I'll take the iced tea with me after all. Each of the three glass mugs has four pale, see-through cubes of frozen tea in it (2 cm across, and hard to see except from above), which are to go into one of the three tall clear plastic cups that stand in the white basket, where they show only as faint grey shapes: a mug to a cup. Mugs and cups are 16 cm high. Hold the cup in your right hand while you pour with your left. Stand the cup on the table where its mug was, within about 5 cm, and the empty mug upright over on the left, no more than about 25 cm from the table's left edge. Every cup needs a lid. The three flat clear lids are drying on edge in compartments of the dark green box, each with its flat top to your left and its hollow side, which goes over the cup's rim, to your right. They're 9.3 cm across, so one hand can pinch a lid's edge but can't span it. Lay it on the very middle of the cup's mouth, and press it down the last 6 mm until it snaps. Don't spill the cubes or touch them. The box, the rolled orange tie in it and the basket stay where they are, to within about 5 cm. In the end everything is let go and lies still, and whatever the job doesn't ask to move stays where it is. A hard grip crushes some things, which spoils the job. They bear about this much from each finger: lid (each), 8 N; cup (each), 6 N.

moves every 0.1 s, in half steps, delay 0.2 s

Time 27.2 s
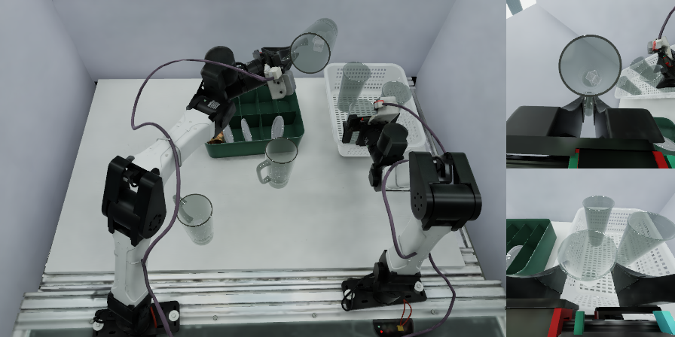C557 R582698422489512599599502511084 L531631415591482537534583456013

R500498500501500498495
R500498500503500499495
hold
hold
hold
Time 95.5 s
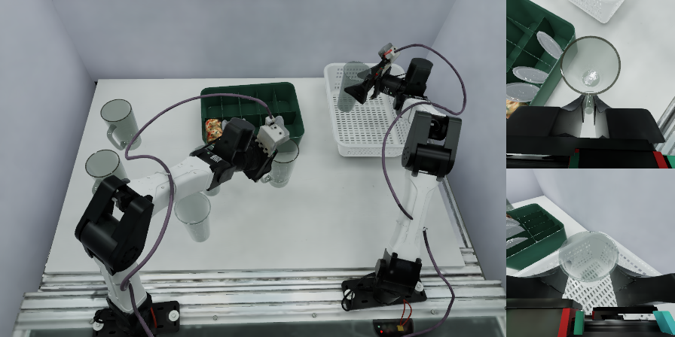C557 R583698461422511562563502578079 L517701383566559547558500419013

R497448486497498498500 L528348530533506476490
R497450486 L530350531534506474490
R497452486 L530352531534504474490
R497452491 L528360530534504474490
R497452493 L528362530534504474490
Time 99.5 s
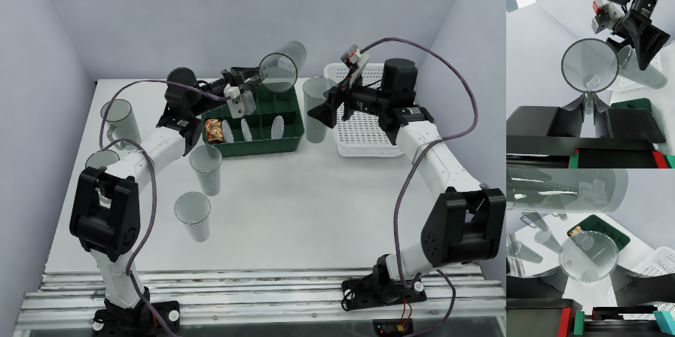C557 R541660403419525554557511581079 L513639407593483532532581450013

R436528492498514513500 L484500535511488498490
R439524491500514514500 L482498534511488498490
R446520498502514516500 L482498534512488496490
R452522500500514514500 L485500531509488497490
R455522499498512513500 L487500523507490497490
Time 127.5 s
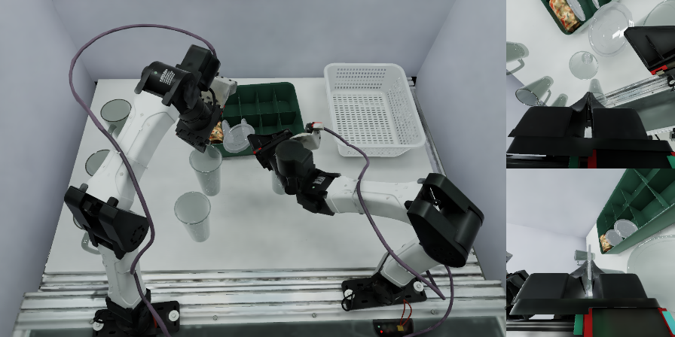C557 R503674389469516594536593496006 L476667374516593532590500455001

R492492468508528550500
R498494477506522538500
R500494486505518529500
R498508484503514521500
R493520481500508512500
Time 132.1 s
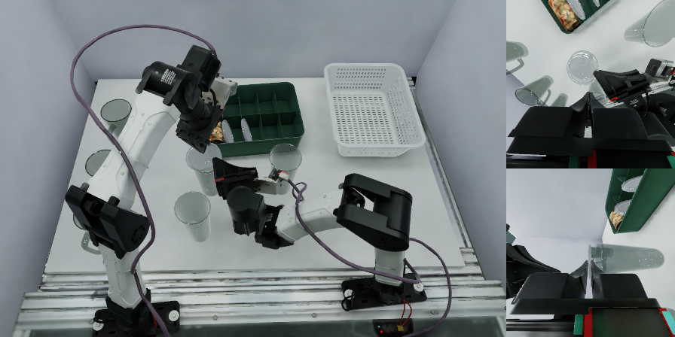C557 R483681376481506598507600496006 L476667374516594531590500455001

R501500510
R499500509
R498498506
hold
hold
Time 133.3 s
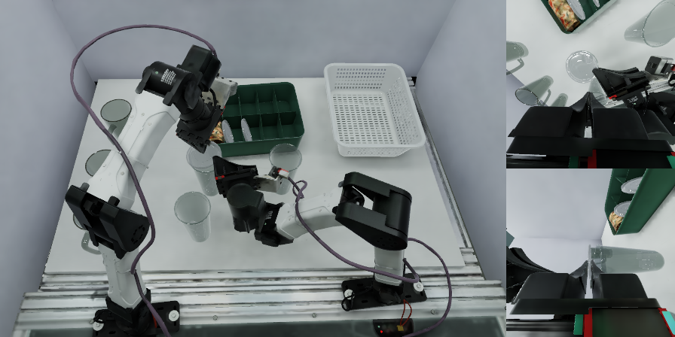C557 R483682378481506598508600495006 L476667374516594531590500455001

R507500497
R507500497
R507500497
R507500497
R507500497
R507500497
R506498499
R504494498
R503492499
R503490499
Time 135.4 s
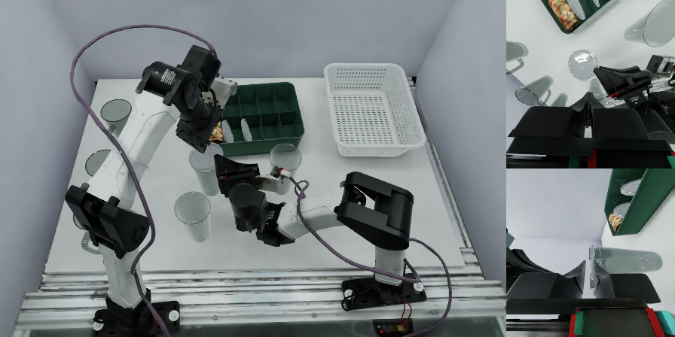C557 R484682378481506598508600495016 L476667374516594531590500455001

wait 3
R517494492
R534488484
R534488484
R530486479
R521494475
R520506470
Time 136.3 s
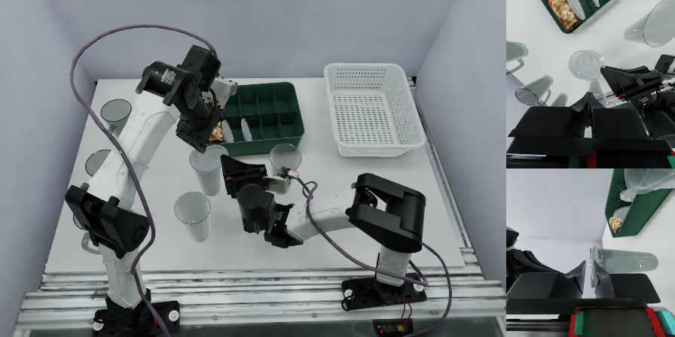C557 R488679376481505598507600496016 L476667374516594531590500455001

R517506470
R513504473
R511508476
R510508478
R512510479
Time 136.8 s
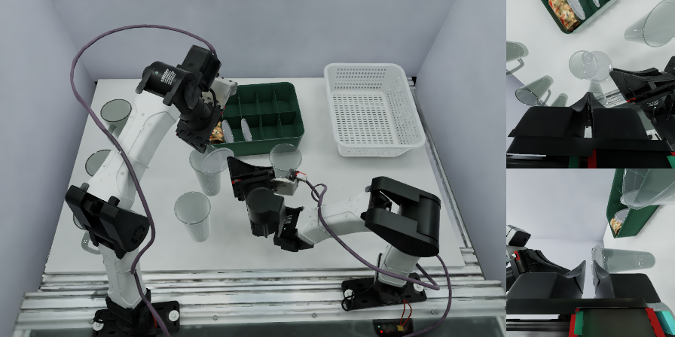C557 R492678374481505598506600496016 L476667374516594531590500455001

R513510477496502495500
R509512482496502495500
R504514486496502495500
R502518489496502495500
R501522491497502493500
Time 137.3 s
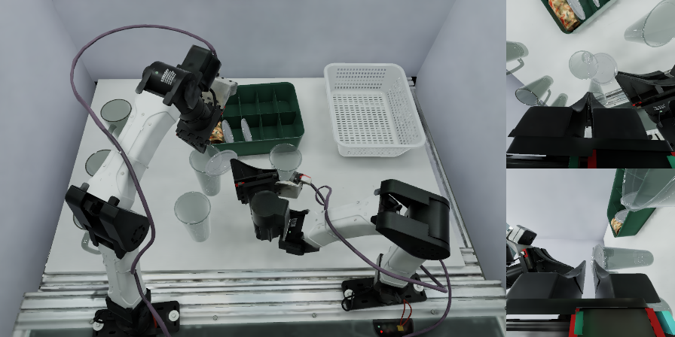C557 R494676371481505598505600496016 L476667374516594531590500455001

R501520491
R498518492
R498516492
R499514497
R500512500
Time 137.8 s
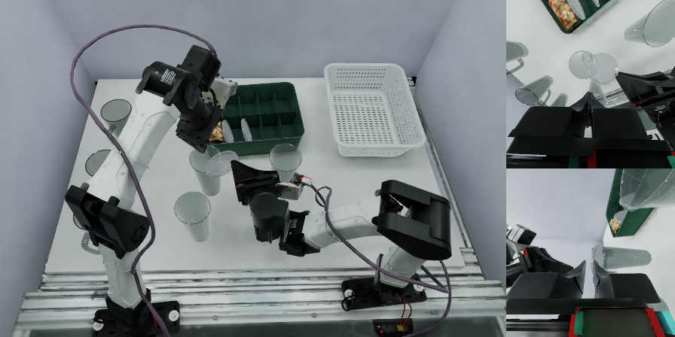C557 R495677370481505598507600496016 L476667374516594531590500455001

R499510502
R499508502
R499508502
R499506502
hold
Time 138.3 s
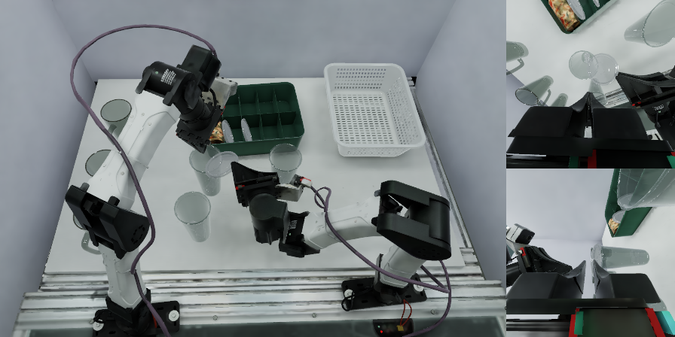C557 R495677369482506598507600495016 L476667374516594531590500455001

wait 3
R493500503
R489500505
R482502512
R476496515
R471488519501498506500
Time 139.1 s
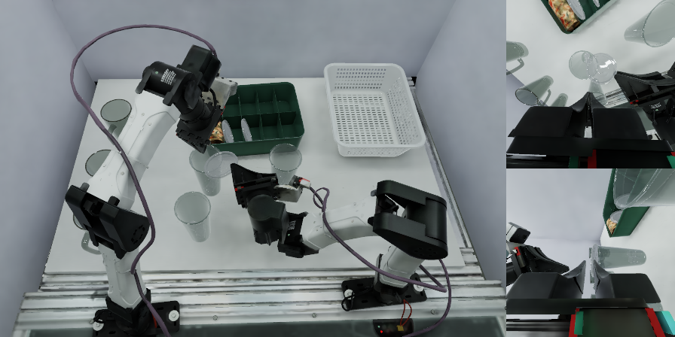C557 R494679370482507598509599495016 L476667374516594531590500455001

R467476524503498509500
R467470529502498511500
R469472530502498511500
R467472531503498509500
R470474528503498509500
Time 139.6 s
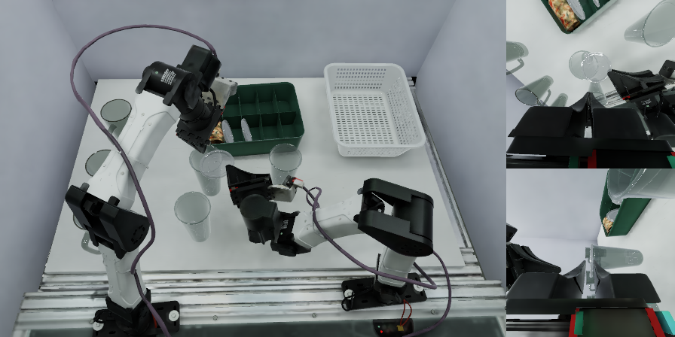C557 R491683372482508598512599494016 L476667374516594531590500455001

R472474527503498509500
R475472524503500509500
R476470522505500511500
R476470522505500511500
R477474523503500509500
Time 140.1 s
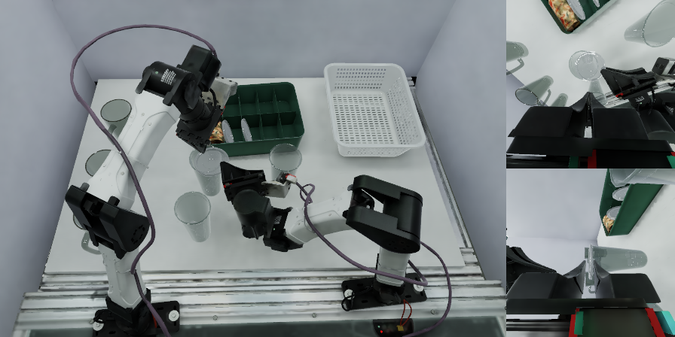C557 R487685375482509598512599493016 L476667374516594531590500455001

R482472524503500509500
R484468521505500511500
R487470516503500509500
R488468514504498508500
R488466514503498509500
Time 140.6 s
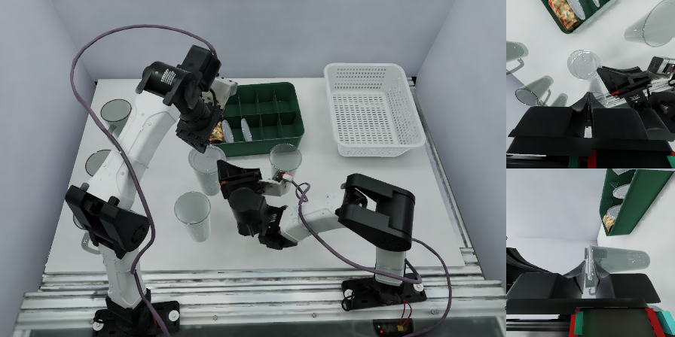C557 R485686376482509598512599493016 L476667374516594531590500455001

R488466514503498509500
R492470512504500508500
R494478506504500505500
R497488501
R500494500
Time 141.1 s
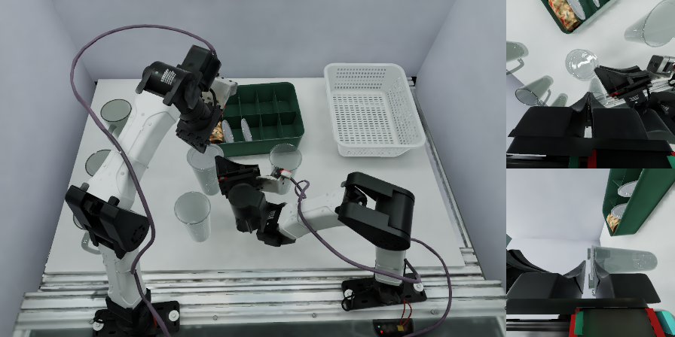C557 R484683378482507598509599494016 L476667374516594531590500455001

hold
hold
hold
hold
hold
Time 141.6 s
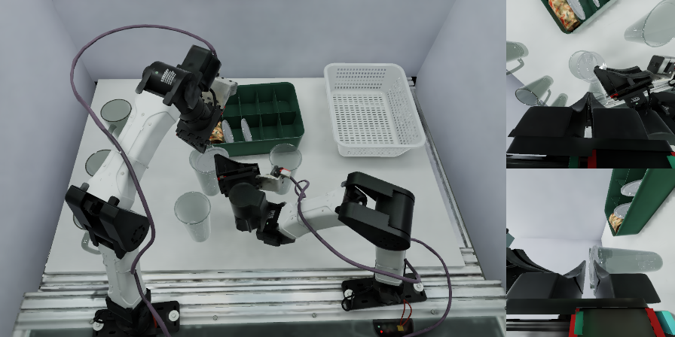C557 R484681378481506598508600495016 L476667374516594531590500455001

R500502500500500500491
R500502500500500500491
R500502500500500500494
hold
hold
hold
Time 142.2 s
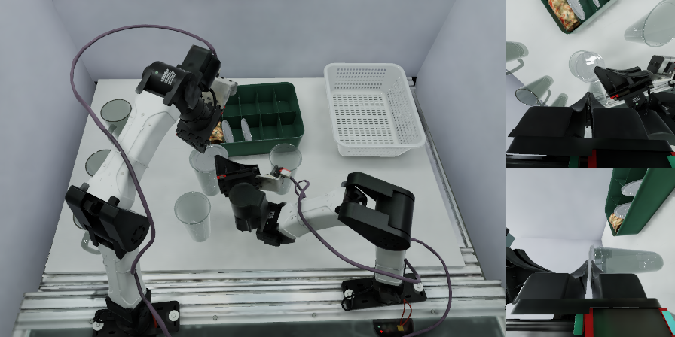C557 R484681378481506598508600496006 L476667374516594531590500455001

R496498502
R492494504499500497500
R485496509496500492500
R480500513493500488500
R483508511494500487500
R486518510493498486500
R487528508492498483500
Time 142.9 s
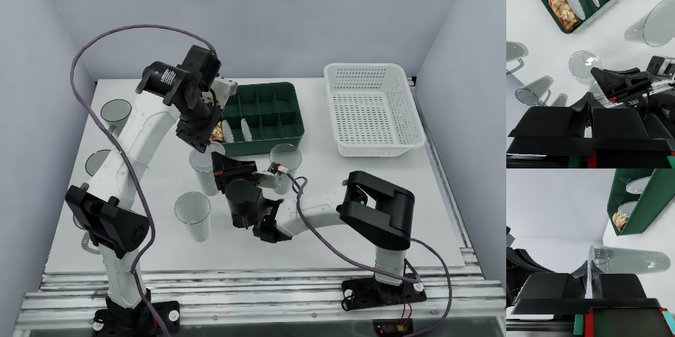C557 R482678379482506598508600495006 L476667374516594531589500455001

R487524508493500486500
R487516508492500483500
R487512508492500480500
R487510508490500482500
R494512506491500485500
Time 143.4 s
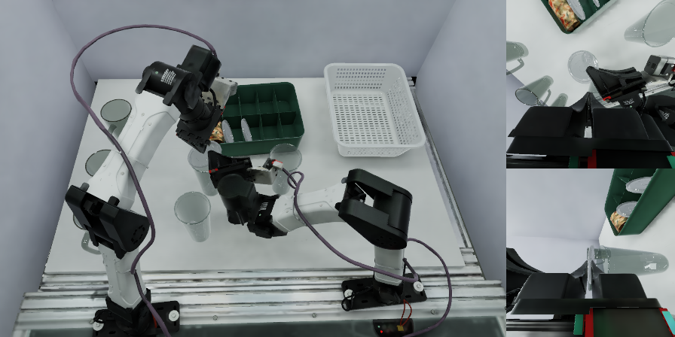C557 R479680381482510598515599493006 L476667374516594531589500455001

R499518502493502488500
R502520501494502491500
R502514501496502495500
R502508501
R502506501
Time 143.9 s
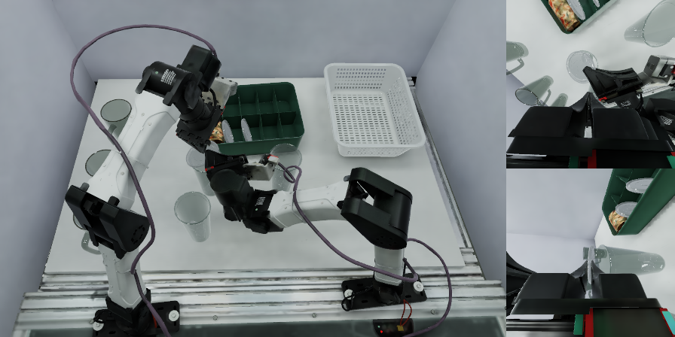C557 R478680381482514597521597490006 L476667374516594531589500455001

R502506501
R501504503
hold
hold
hold
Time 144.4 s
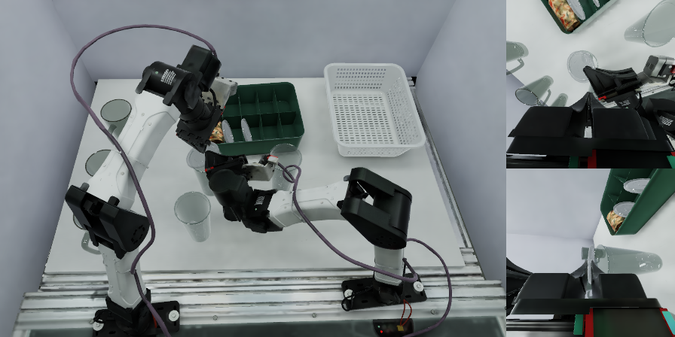C557 R478681381482515597522597489006 L476667374516594531589500455001

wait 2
R506498499
R508498498
R507498497500500500510
R507498497500500500510
R508498498500500500508
R507498497
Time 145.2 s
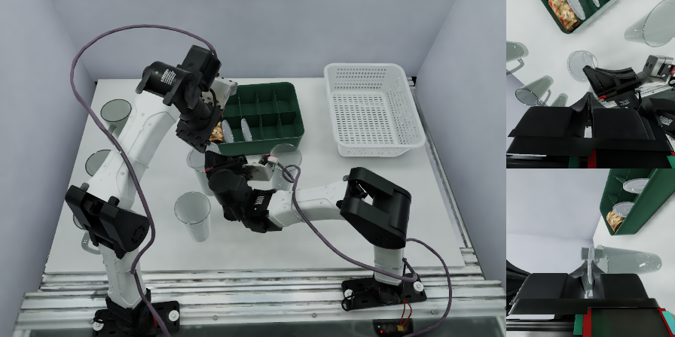C557 R478681382482515597522597489011 L476667374516594531589500455001

R508498498
R507498497
R507498497
R507498497
R512498493502500501500
R517498492502500504500
R520494492505500511500
R520486492506500516500
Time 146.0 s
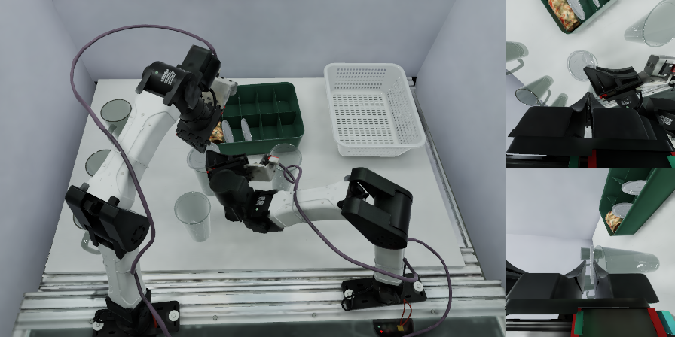C557 R479682381482516597523597488015 L476667374516594531589500455001

R521480490508500520500
R521474490511500524500
R532476485511500524500
R539482480510500521500
R533482483508500517500
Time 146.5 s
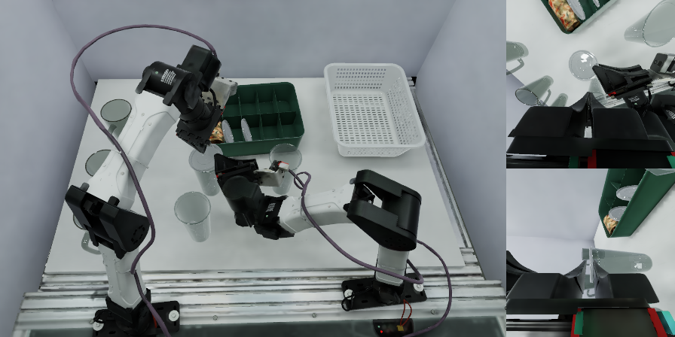C557 R484683379482513597519598490015 L476667374516594531589500455001

R523476479507500514500
R514474475507500512500
R514482471504500508500
R510486471504500505500
R504490472
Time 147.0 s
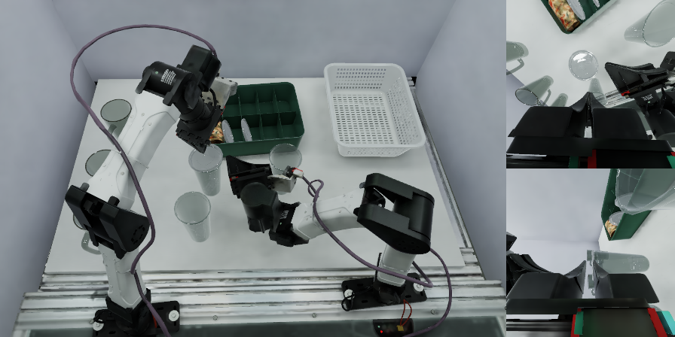C557 R492681377482508598510599493015 L476667374516594531589500455001

R503492473
R504494476
R505494474
R502494475
R499496480
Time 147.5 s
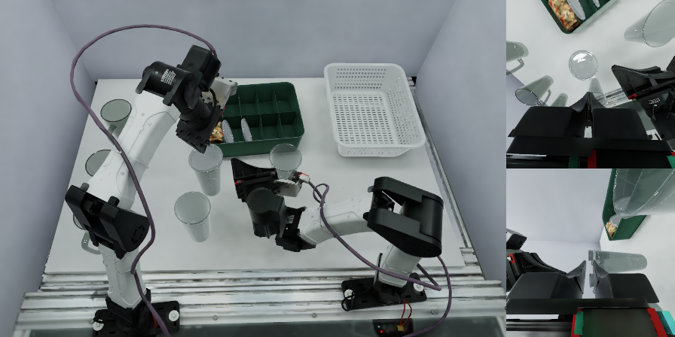C557 R495680374483507598509599494015 L476667374516594531589500455001

R494498487
R493500488
R490502489
R490502489
R492502490
R494502494
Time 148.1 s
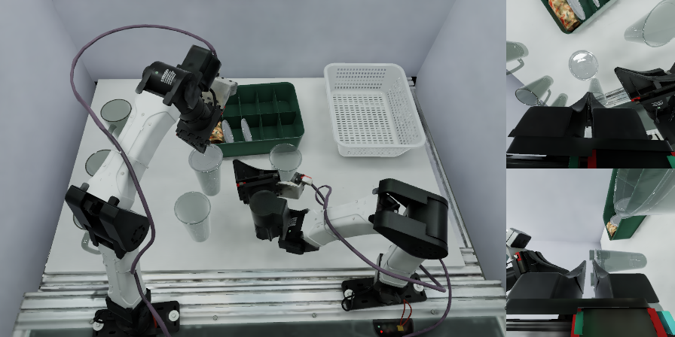C557 R496679372483507598509599495015 L476667374516594531589500455001

R497502498
R498504499
R500504500
R500506500
R500506500
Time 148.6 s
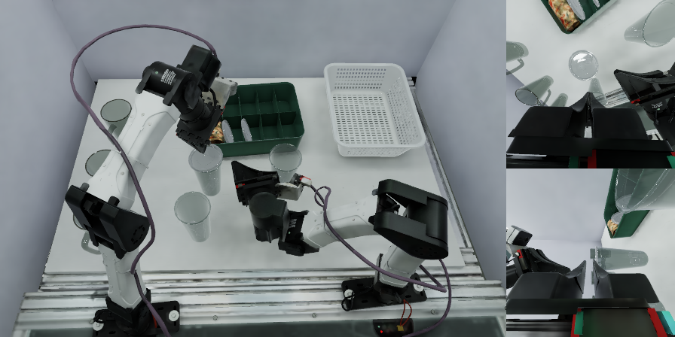C557 R495678371482506598508600495015 L476667374516594531589500455001

R497506501
R497504501
R499504502
R499504502
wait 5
L497526515492498502500
